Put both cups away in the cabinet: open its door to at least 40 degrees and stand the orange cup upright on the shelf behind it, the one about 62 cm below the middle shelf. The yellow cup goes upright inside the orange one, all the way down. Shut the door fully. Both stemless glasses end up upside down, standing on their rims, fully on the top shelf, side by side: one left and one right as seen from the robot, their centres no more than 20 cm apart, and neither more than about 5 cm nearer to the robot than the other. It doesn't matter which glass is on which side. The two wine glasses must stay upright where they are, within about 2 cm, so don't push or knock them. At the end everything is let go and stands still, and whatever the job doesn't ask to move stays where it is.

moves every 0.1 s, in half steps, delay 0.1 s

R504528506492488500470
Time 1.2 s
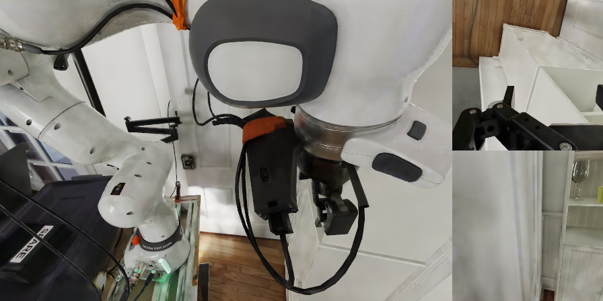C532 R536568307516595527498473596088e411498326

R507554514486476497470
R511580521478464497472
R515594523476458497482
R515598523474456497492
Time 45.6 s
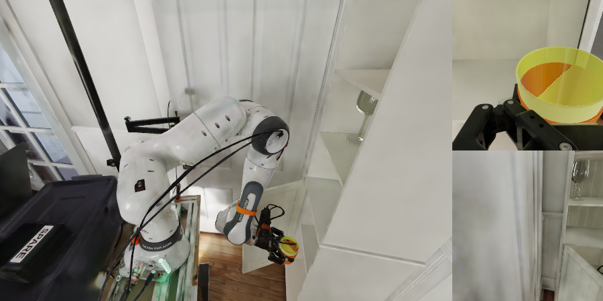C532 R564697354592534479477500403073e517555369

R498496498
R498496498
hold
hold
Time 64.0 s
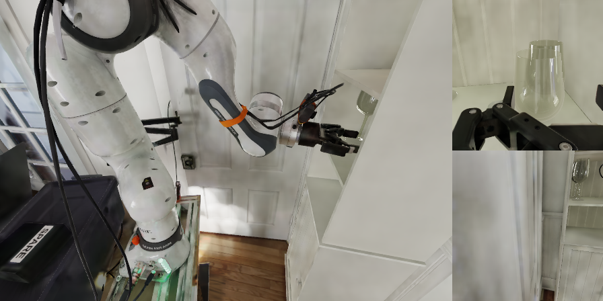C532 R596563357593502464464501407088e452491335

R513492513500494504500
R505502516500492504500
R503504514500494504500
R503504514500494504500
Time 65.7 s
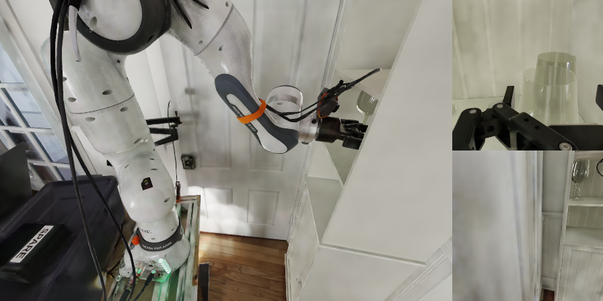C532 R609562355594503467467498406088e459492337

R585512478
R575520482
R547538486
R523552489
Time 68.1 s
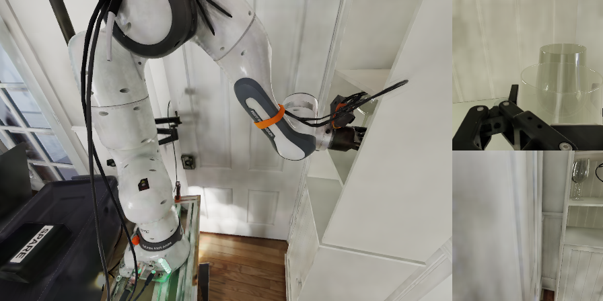C532 R610566355595504468468510406080e462493339

R392456531539502486490
R396462539543502484490
R402464539547502482490
R406466536551502482490
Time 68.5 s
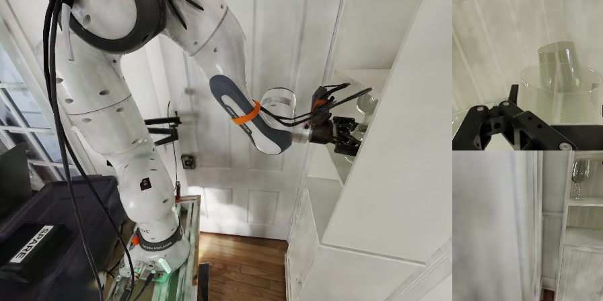C532 R598563360595503469469528409080e453491335

R408466530553500482490
R411466526555500483490
R411466524555500481490
R411466524555500481490
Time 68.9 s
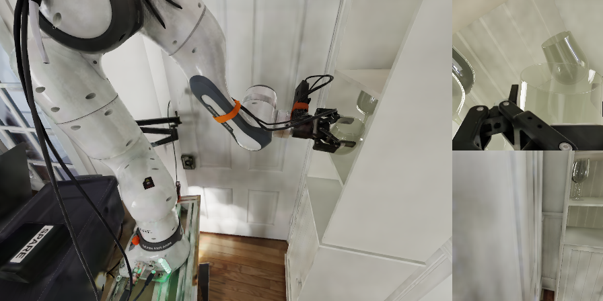C532 R586561367596503471475556421080e444491330

R411466526555500481490
R411466526555500483490
R417464522555500483490
R423460518555500483490
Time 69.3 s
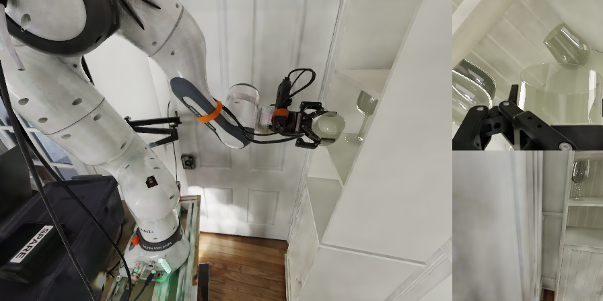C532 R576559371596502473480575437080e437491326

R435454511555500483490
R448450506555500483490
R462442498555500485490
R470438495557500485490
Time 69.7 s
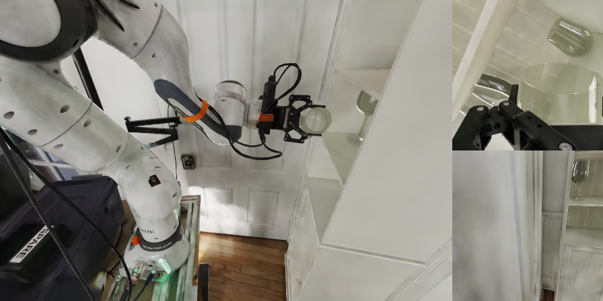C532 R569554373597500474489590459080e431493321

R478436491557500487490
R482436491557498487490
R486440491559498489490
R488442491559496491490
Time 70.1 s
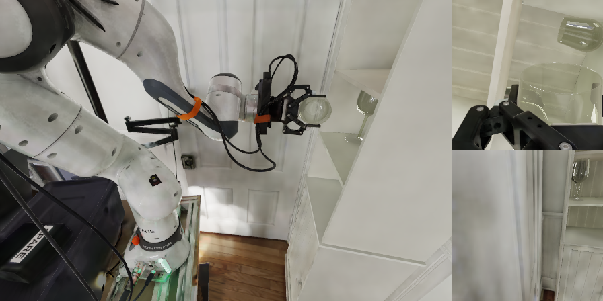C532 R568546372596497473498599484080e426495316

R490442494559496491490
R492440496559494491490
R494438498559494491490
R496438500559494491490
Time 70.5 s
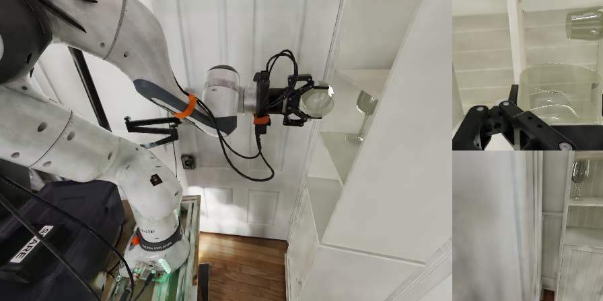C532 R567539370596497474506599510080e423497311

R496436500559494491490
R498438500559494491490e482520461
R498438500559492491490e484520463
R498438500559492491490
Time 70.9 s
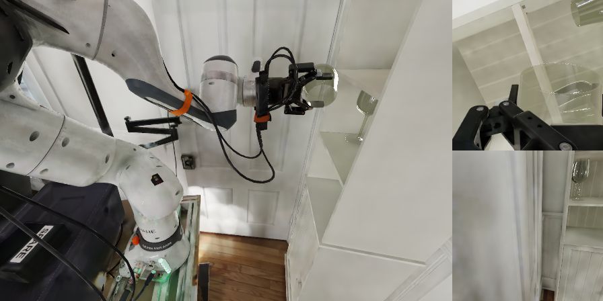C532 R566531369597496474514592537080e420499307

R498438498559492491490
R500436498559494491490
R500452502542494496490
R502468506526494501490
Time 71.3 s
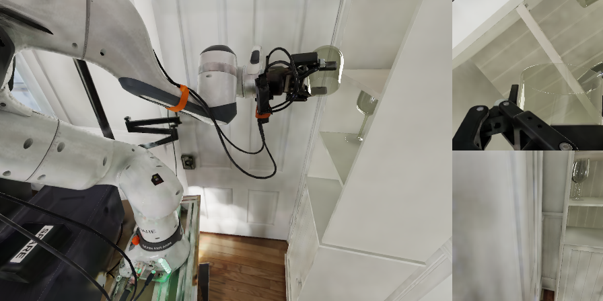C532 R566523367596494474520578559080e418501305

R502484508516494505490
R504490508510494506490
R504490508508494506490
R504490508506494506490
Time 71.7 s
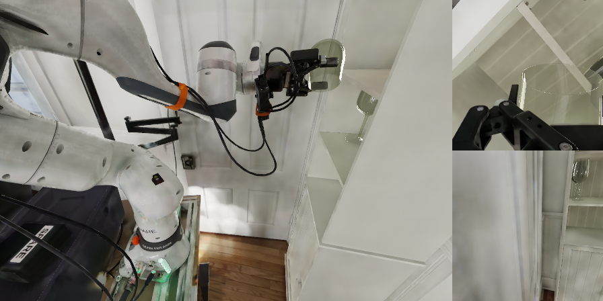C532 R566522368597495475520575563080e418501303

R502488506504496504490
R500490504
R500496502
hold
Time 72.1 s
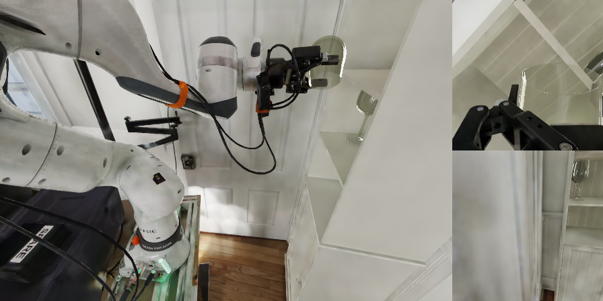C532 R566521368597497476518574565080e419502302

hold
hold
hold
R498488498514500497490
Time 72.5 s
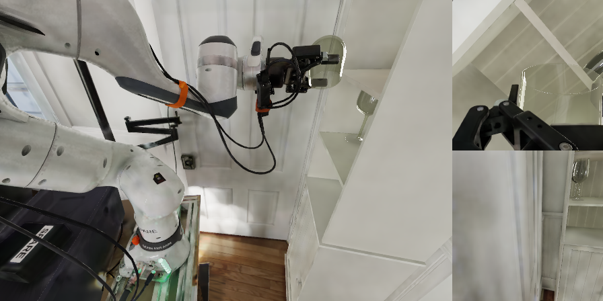C532 R566521368597498477517574565080e419502301

R496474496530498491490
R502462494543498488490
R506460492549496486490
R522466491553498486490
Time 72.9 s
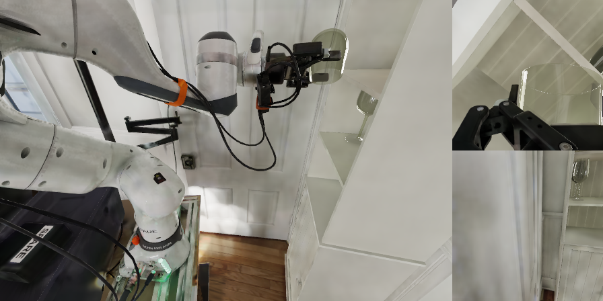C532 R566517368597498477520563575080e419503300

R537474490553498484490
R557484489551498484490
R575490490549496484490
R590498492547496486490
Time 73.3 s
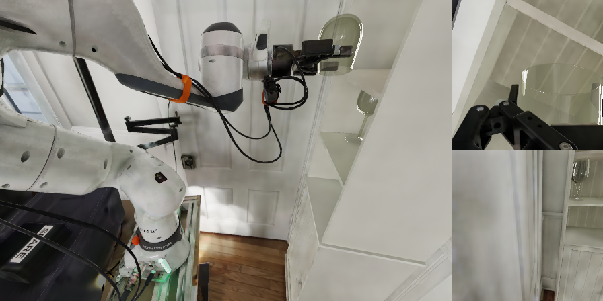C532 R571514364597498477522540589080e422502299

R596500495545498486490
R600500501543498486490
R602500509541498486490
R604500511539498486490
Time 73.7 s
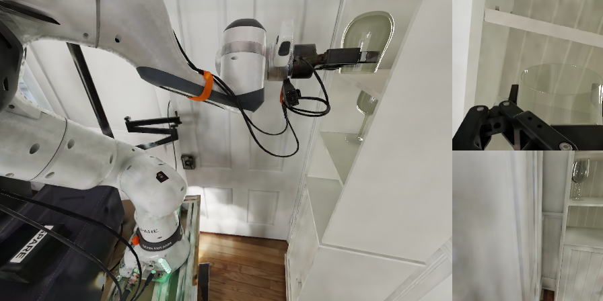C532 R584515361597499476523518596080e429499302

R604500509535496488490
R604500505527496489490
R602500501518498491490
R600506499510498490490
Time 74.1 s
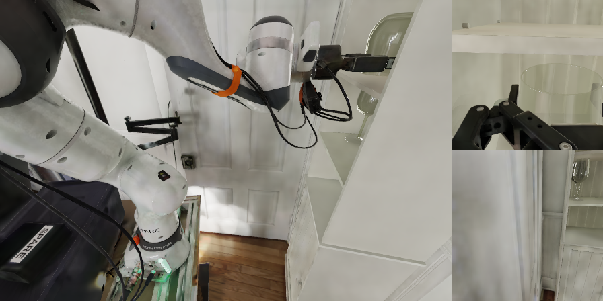C532 R597516359597500476524502597080e439495308

R600510501506498492490
R574530501502498494490
R550546502500498494490
R528538509500496494490
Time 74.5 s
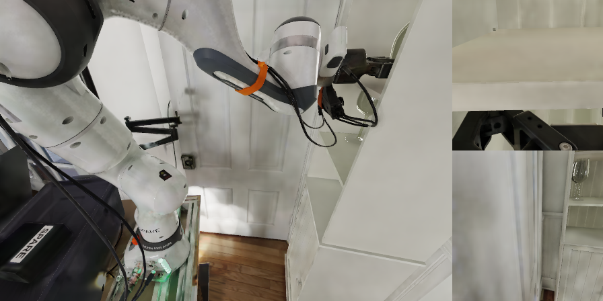C532 R607520356597499476524500597080e445493314

R513522513500496494490
R507508512502496496490
R504508510
R504508510
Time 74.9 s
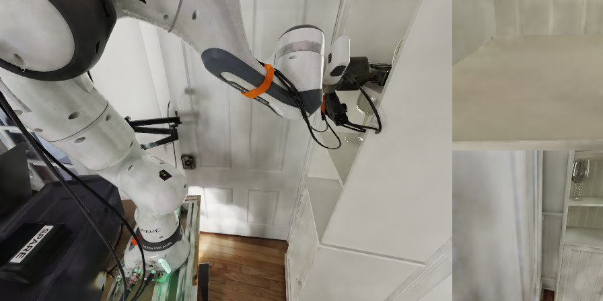C532 R609521356597498476524500597080e447493316

R504508510
R503506512502498498514
R504504510500498498509
R500504508500498500509
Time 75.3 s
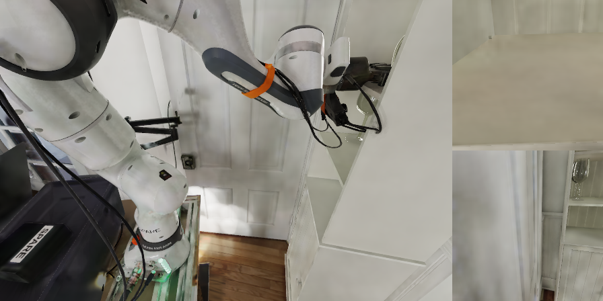C532 R609521357597497477523499597084e448492316

R498504502
R480502501
R464500500
R434500503
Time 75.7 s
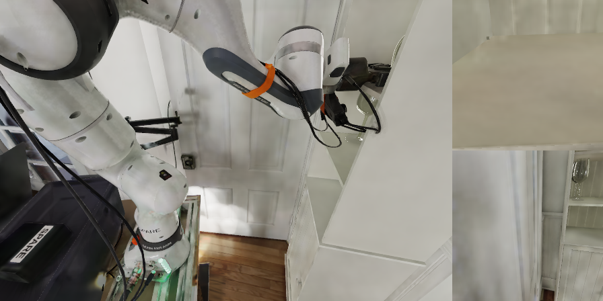C532 R609522358597497478522499597088e447493315

R406500502
R406500496
R396500495
R392500499498506500500
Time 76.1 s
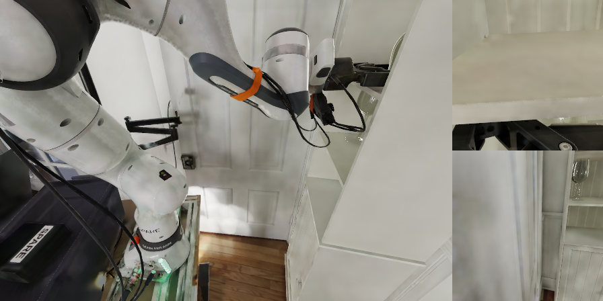C532 R600521361598497480519497598088e442494310

R388502505496508500500
R383504509496508502500
R383506509496508502500
R390518505496514504500
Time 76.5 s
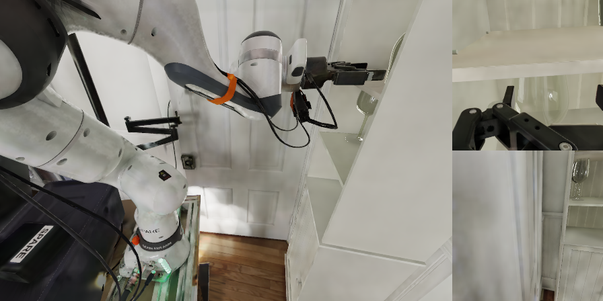C532 R586521367598497481519496598088e435497305

R398532499496520504500
R426560499496530508500
R452580498498538510500
R476594503497542512500
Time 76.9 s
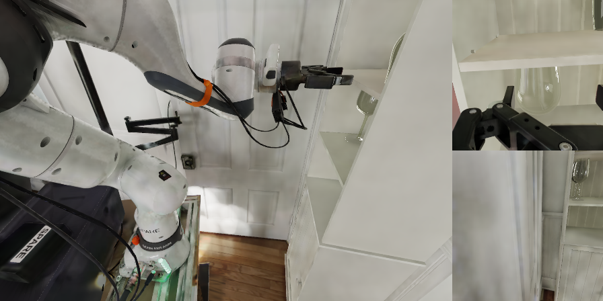C532 R575526369596500471529496596088e432497305

R492600510499544512500
R501602514499546512500
R507598518499546512500
R517594517500548510500
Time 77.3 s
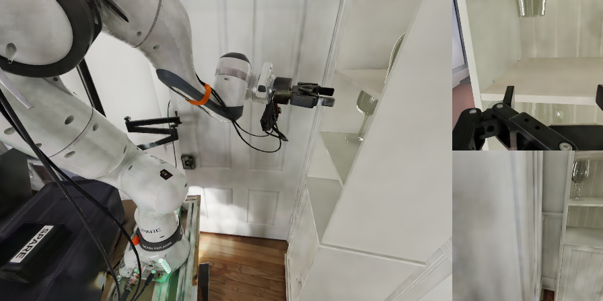C532 R573543371587508451549497587088e442492320

R527590513500548510500
R546580500500546508500
R560570491498542508500
R575550476498536506500
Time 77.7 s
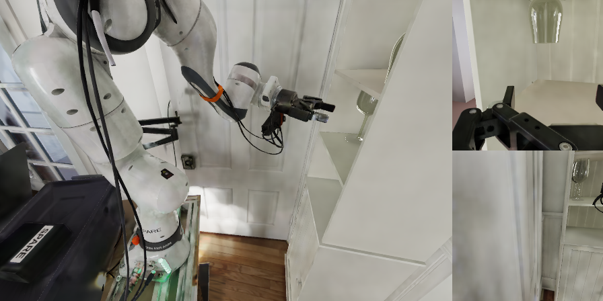C532 R579555373577512437563499577088e453491337

R584534460498532504500
R586524452498528502500
R586520452500524502500
R588524456500520504500
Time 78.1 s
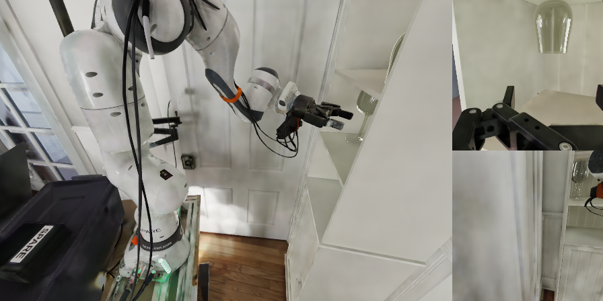C532 R591557368570511430571499570088e462493347

R586526458502518504500
R586526460500518506500
R586526460500518506500
R582526464500518508500
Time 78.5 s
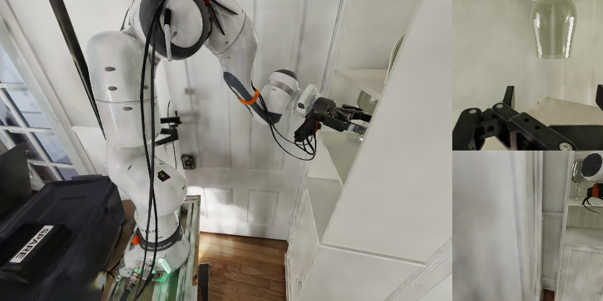C532 R604558362566510425575497566088e470497354

R576526468500516508500
R563526471500514508500
R543524480500510508500
R533522482500510508500
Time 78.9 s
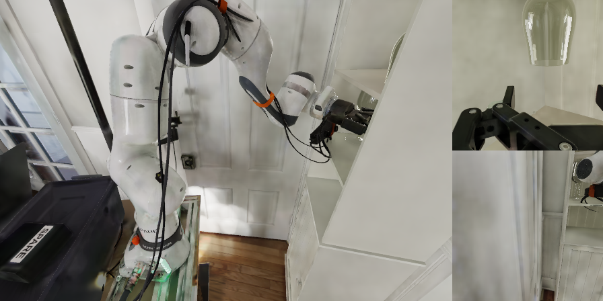C532 R614559359562510422578497562088e476501359

R527522481500510510500
R525520481502510510500
R523520481502508510500
R521522481502508510500
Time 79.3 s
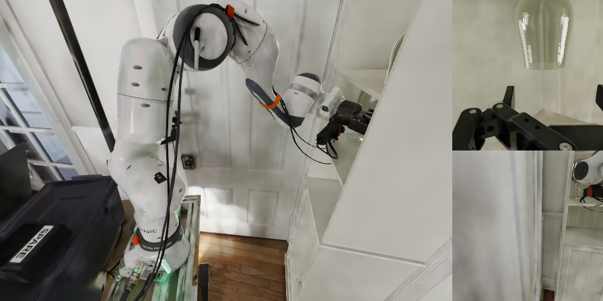C532 R618559358560510421580497560088e480503361

R519522481502508510500
R517522481502508510500
R517522481502508508500
R513522483500506508500
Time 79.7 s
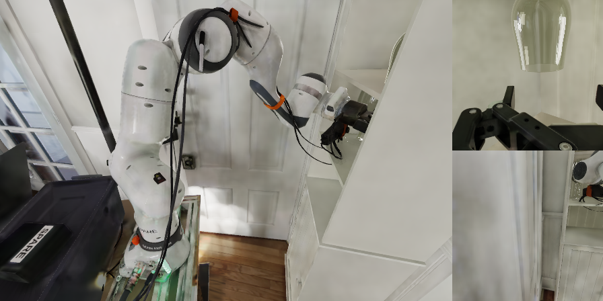C532 R621560357559510420580497559088e482505362

R507522484500506510500
R503522486502506510500
R501522488502504510500
R499520488502504510500
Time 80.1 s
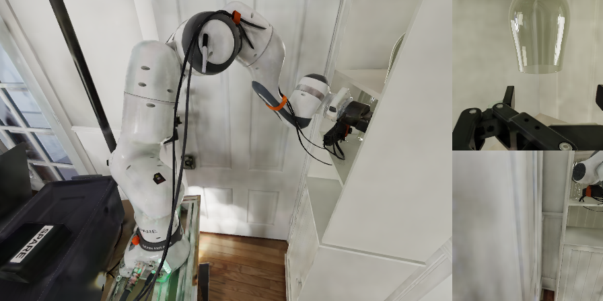C532 R622560356559510420581498559088e483506363

R497520488502504510500
R499518488502504508500
R498512494
R498508500
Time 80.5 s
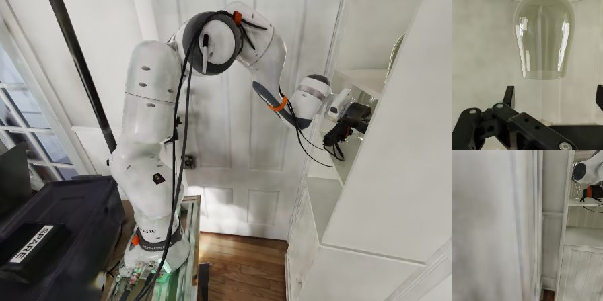C532 R622562354557512419582500558088e483506362

R498504504
R498500504
hold
hold
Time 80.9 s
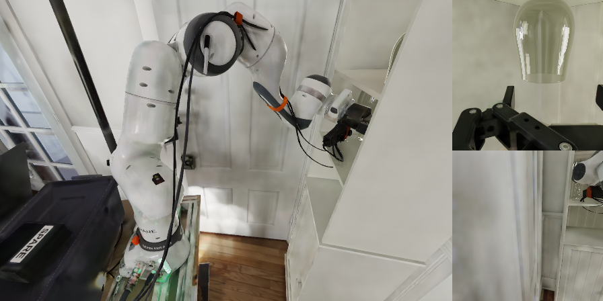C532 R622563355557513419582500558088e484506362

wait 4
R517496481492502494500
R538494464486502489500
R555492445484502489500
R563494433485502487500
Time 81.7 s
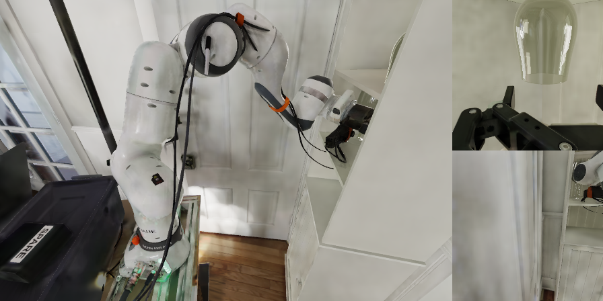C532 R624562351556510418582502557088e486507362

R568496427490500490500
R569500429494496492500
R557510443500496496500
R546518458504494498500
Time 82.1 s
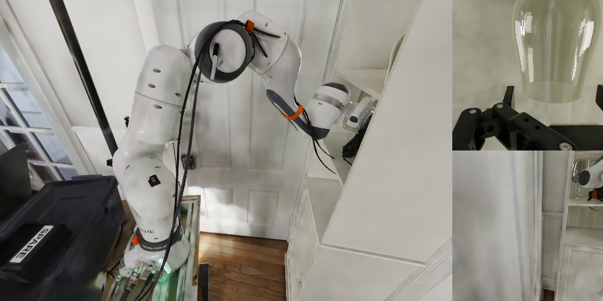C532 R632563339555506416584502555088e491510362

R527532475508494500500
R513540485512494505500
R506532492510496502500
R502522496508498500500
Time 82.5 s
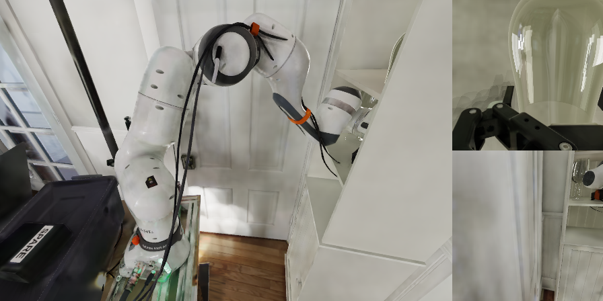C532 R635568334555511417583502556088e493511360

R500514500
R500510502
R500508502
R500508502
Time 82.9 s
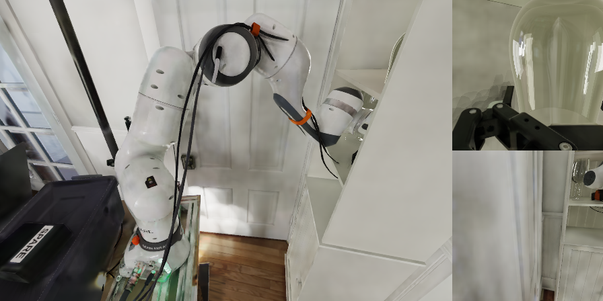C532 R635568335555512418583501556088e493511360

R500506502
R498506500
R498504498500500500460
R498502498500500500460
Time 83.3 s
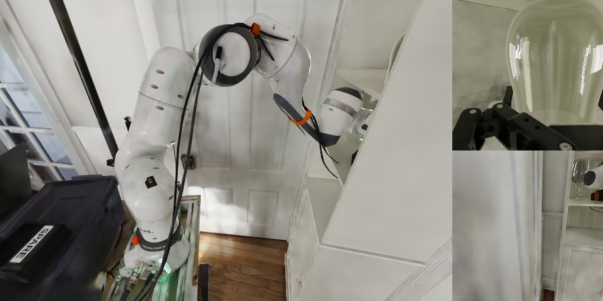C532 R636569335556512418583500556083e493512360

R498500498500500500460
R498500498500500500460
R498500498500500500460
R498500498500500500460
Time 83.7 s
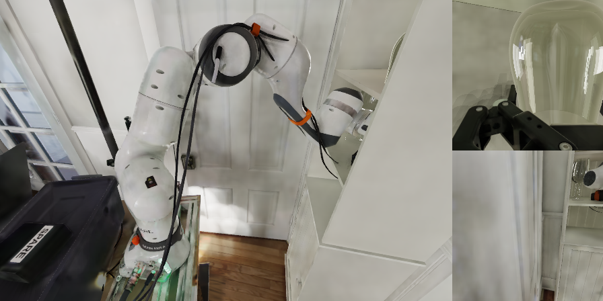C532 R636569335556512418583500556081e493511360

R479482513494496498490
R459464530488494495490
R438462549486486499490
R421460564488480501490
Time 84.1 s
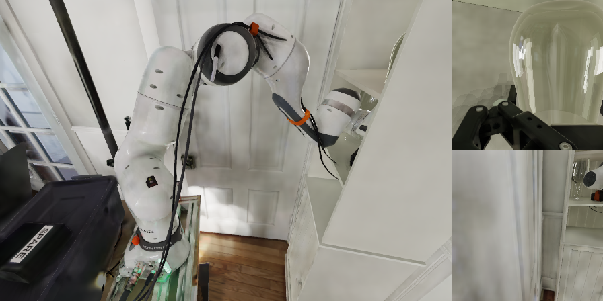C532 R634569338558510419581502559081e490510360

R415460566490478504490
R413462568490476506490
R417460568490476506490
R421462570490476508490
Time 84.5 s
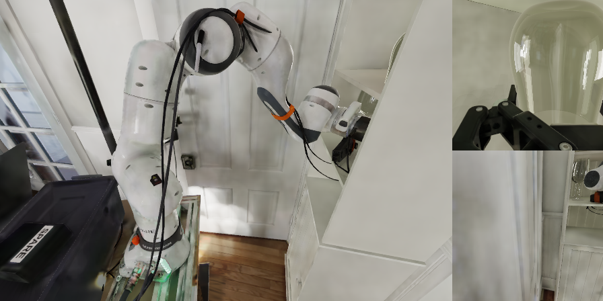C532 R623568350568511428572507569081e481503358

R421460570490476508490
R419458568490476508490
R417456566488474507490
R417454564484474509490
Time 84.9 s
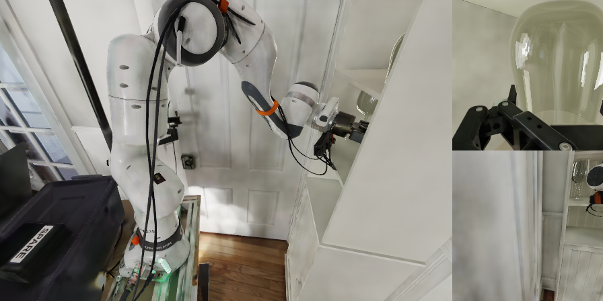C532 R613568361576513436563512577081e473498353

R413452558477474511490
R411450554471474513490
R410448544461476514490
R408446536453478516490
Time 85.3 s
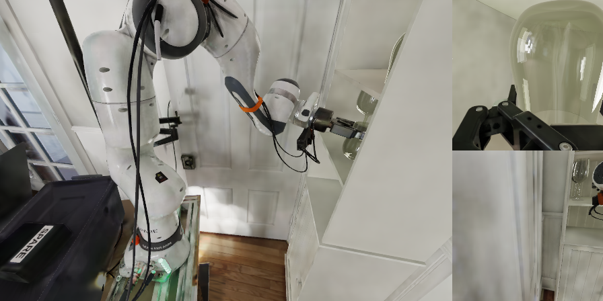C532 R601567371582514445551526582081e465494347

R410444530447480516490
R413442526445480515490
R417442524443480515490
R417440522443480513490
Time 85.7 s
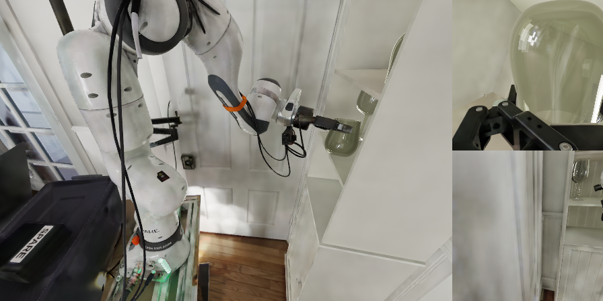C532 R591565375586512450539548579081e458492342

R417440520443480513490
R417440522443480513490
R421438522441482513490
R423434520441482511490
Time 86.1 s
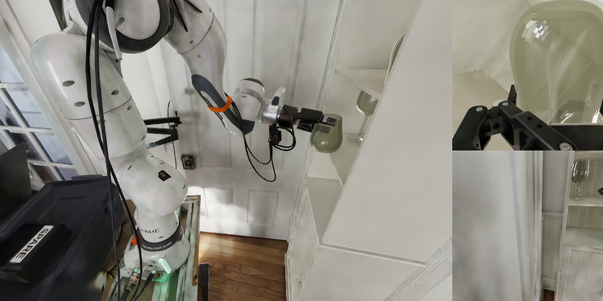C532 R580564380590510457525570567081e452491336

R435430519441484511490
R443426517441486511490
R459416514441488509490
R471412513441492509490
